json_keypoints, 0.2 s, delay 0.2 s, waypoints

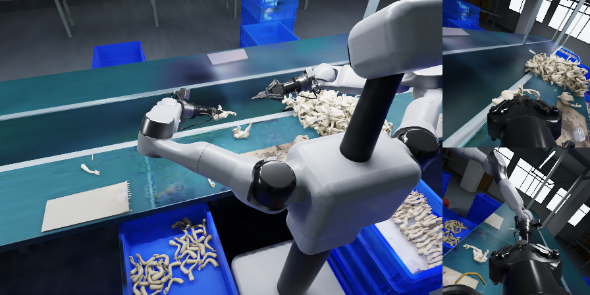R 509 52 308, 8 97 -22, 84 5 54, 0. L 649 150 155, 31 -84 -45, -80 -49 36, 8. Camera -370 440 981, 68 -19 -71, -28 -96 0
{"right": {"points": [499.8, -64.2, 334.7, 501.1, 51.9, 302.9, 517.9, 53.0, 313.7]}, "left": {"points": [611.7, 250.3, 208.5, 637.9, 143.0, 159.5, 660.1, 156.6, 149.6]}}

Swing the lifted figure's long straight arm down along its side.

{"right": {"points": [499.5, -63.6, 335.2, 500.7, 52.5, 303.4, 517.5, 53.6, 314.2]}, "left": {"points": [684.3, 260.9, 162.0, 745.6, 184.4, 92.0, 757.7, 199.9, 88.6]}}
